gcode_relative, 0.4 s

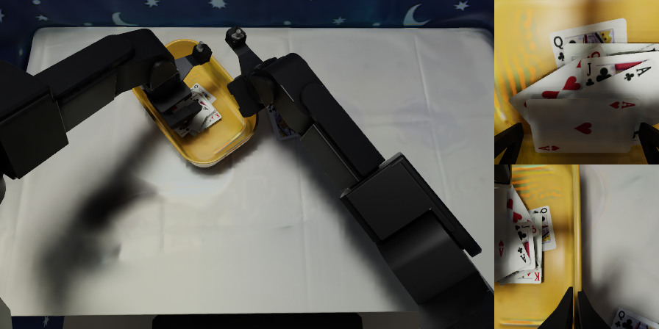R 553 30 61, 34 38 -86, 59 -80 -12, 4. L 545 169 34, 2 -2 -100, -79 -61 0, 99. Camera 180 24 734, 32 0 -95, -2 -100 0

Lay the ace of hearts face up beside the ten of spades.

T1 G91 G1 X0.0 Y0.0 Z0.0 A0.0 B0.0 C0.0 S0.0
T2 G91 G1 X0.7 Y-0.3 Z-0.3 A0.0 B0.0 C0.0 S100.0
